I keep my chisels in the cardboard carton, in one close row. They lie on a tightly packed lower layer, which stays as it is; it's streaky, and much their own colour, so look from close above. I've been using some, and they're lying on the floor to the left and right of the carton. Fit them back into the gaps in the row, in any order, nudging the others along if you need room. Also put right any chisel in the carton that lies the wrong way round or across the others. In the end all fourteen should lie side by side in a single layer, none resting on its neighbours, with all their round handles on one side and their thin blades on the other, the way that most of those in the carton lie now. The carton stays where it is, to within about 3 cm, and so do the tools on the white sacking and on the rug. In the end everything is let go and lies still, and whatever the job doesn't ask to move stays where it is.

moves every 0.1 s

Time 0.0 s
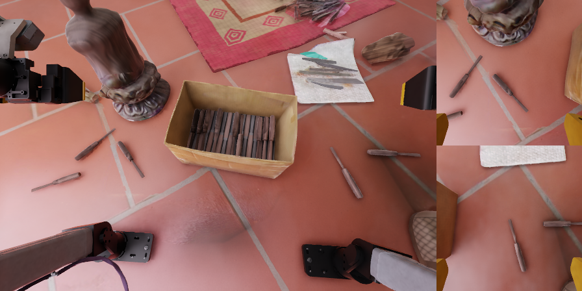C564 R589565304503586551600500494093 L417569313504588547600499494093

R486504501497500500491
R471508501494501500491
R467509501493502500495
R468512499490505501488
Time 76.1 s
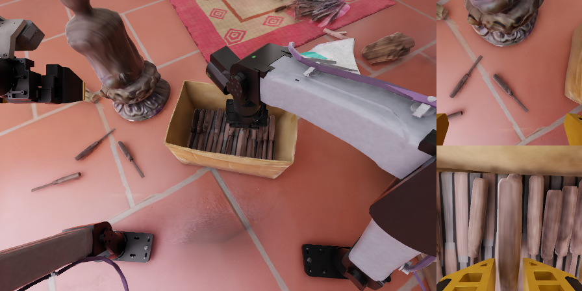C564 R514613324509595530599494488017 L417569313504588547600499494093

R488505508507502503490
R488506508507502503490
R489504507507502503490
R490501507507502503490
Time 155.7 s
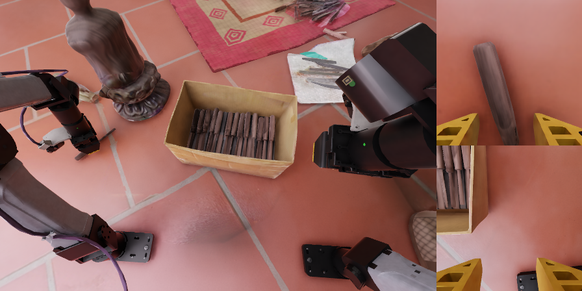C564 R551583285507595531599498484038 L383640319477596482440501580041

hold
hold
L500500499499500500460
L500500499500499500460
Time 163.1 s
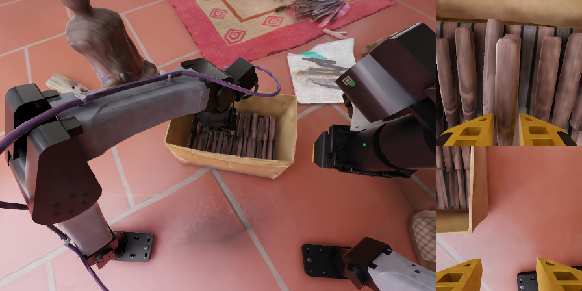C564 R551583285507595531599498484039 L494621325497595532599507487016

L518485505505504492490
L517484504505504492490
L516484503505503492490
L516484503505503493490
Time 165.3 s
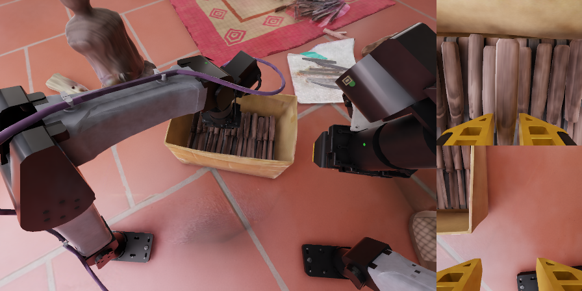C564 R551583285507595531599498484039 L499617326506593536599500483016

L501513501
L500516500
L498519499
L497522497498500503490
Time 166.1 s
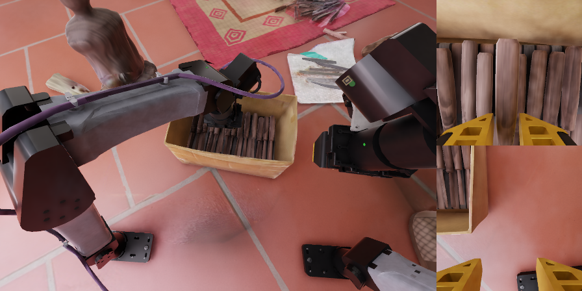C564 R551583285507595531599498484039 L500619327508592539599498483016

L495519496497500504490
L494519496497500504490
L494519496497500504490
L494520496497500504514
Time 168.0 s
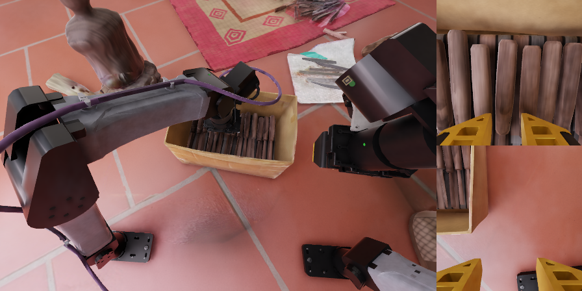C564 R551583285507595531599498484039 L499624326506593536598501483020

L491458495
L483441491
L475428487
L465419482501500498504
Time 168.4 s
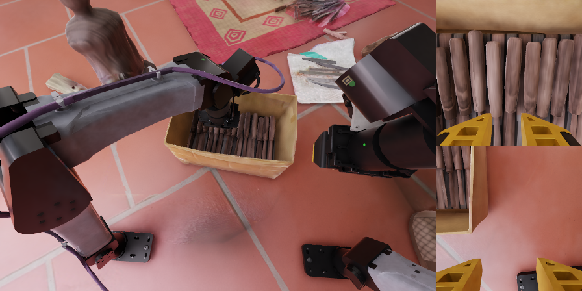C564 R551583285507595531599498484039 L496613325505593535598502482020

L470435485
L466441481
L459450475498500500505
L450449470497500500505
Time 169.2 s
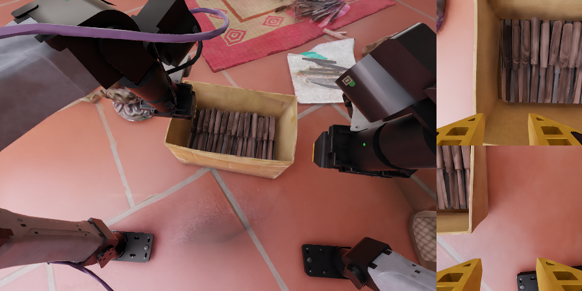C564 R551583285507595531599498484039 L472588315505593536599501483033

L456487469496502501506
L458486470497502500500
L469486475498502499500
L474489477498502498505
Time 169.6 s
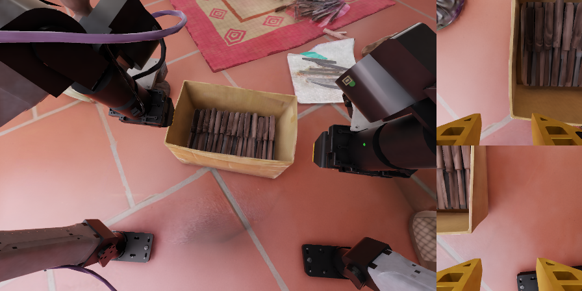C564 R551583285507595531599498484039 L462586309504594534599502483037

L477494479498502498505
L477496479497501499500
L480494481
L484493482
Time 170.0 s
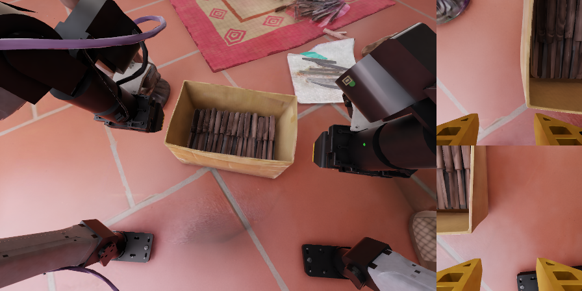C564 R551583285507595531599498484039 L456586307503594533598503483041

L485494483
L487494484
L487494484
L488494484
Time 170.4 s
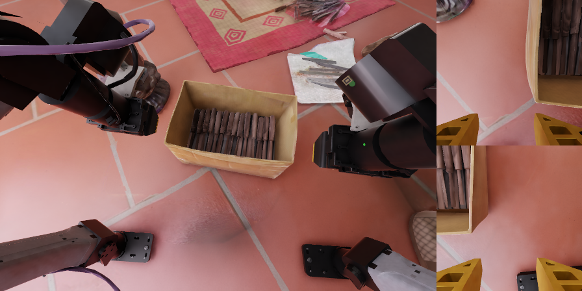C564 R551583285507595531599498484039 L452586305503594533598503482041

L488493485
L491493487
L493494488
L495494488
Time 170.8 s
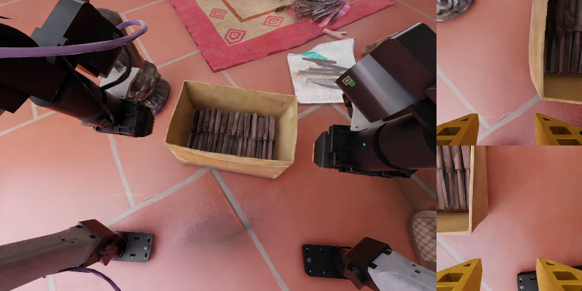C564 R551583285507595531599498484039 L451586304503594533598503482041

L496494488
L496494488
L496493488
L496494490
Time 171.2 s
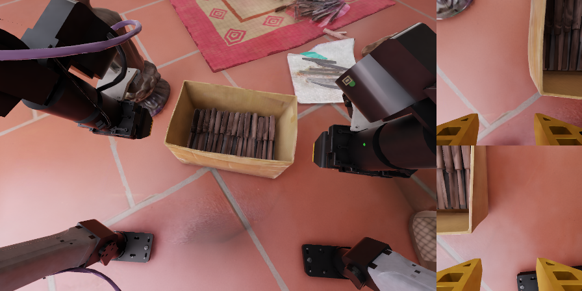C564 R551583285507595531599498484039 L450585303504594533598502482041

L497497494
L499500497
hold
hold
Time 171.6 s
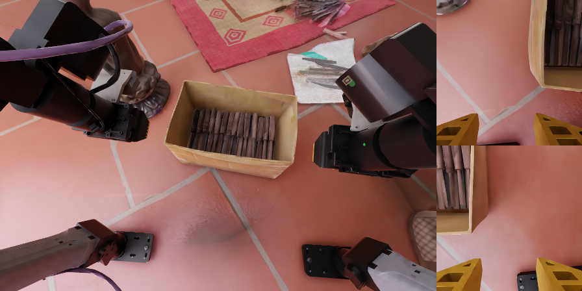C564 R551583285507595531599498484039 L449585301505595532598501482041

hold
hold
hold
hold
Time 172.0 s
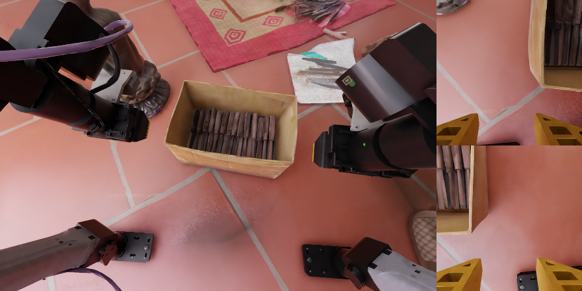C564 R551583285507595531599498484039 L449585301505595532598501482041

hold
hold
hold
hold
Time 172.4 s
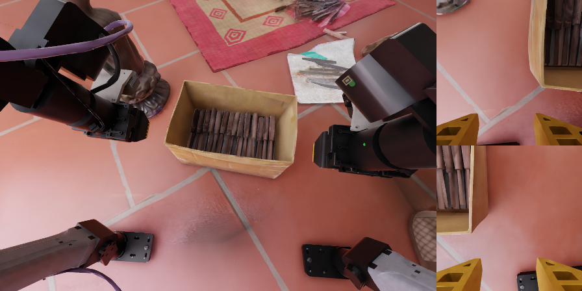C564 R551583285507595531599498484039 L449585301505595532598501482042

hold
hold
hold
hold
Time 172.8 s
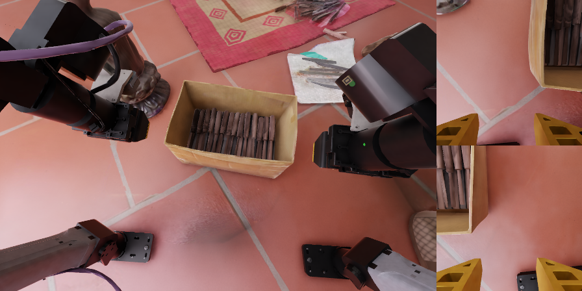C564 R551583285507595531599498484039 L449585301505595532598501482042

done
